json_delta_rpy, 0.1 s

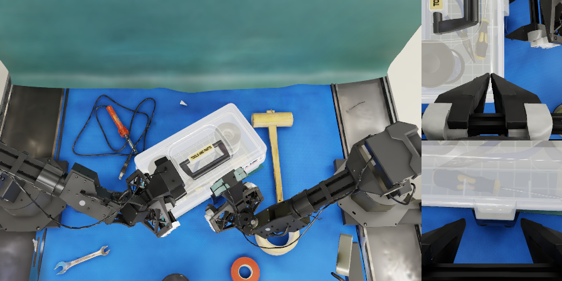R -21 -50 38, 52 38 -77, 57 -82 -2, 65. L -54 73 158, 30 -48 -82, -86 -52 -2, 0. Camera -282 2 1018, 40 -2 -91, -2 -100 2

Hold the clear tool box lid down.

{"right": {"position": {"x": 1.1, "y": 1.2, "z": -1.8}, "rotation": {"roll": -0.1, "pitch": 0.1, "yaw": -0.3}, "grip": 1.00}}
